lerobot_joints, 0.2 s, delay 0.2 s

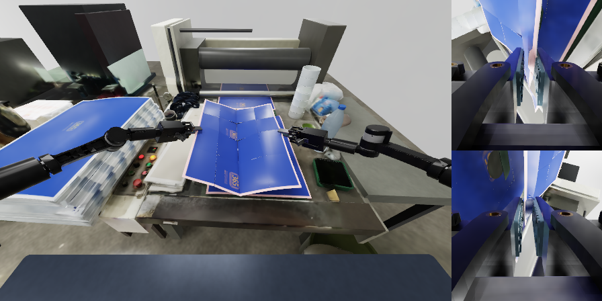R joints -17 29 -75 -7 -28 -20, 744 -286 154, 69 67 -27, 1 37 93, 9. L joints 13 40 -80 54 -19 -20, 732 143 181, 64 -64 -42, 0 55 -84, 9. Torso joints 297. Base. Camera 110 1 647, 71 0 -70, 0 -100 -1
{"right_j1.pos": -17.0, "right_j2.pos": 29.3, "right_j3.pos": -75.1, "right_j4.pos": -7.2, "right_j5.pos": -28.0, "right_j6.pos": -20.3, "right_grip.pos": 10, "left_j1.pos": 12.8, "left_j2.pos": 40.5, "left_j3.pos": -79.9, "left_j4.pos": 54.0, "left_j5.pos": -18.9, "left_j6.pos": -20.2, "left_grip.pos": 10, "t1.pos": 296.9, "forward.pos": 0.0, "left.pos": 0.0, "turn_left.pos": 0.0}

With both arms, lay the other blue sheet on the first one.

{"right_j1.pos": -16.9, "right_j2.pos": 30.9, "right_j3.pos": -70.7, "right_j4.pos": -9.2, "right_j5.pos": -30.6, "right_j6.pos": -20.1, "right_grip.pos": 0, "left_j1.pos": 12.4, "left_j2.pos": 45.3, "left_j3.pos": -77.0, "left_j4.pos": 63.6, "left_j5.pos": -18.6, "left_j6.pos": -28.3, "left_grip.pos": 0, "t1.pos": 296.9, "forward.pos": 0.0, "left.pos": 0.1, "turn_left.pos": 0.0}
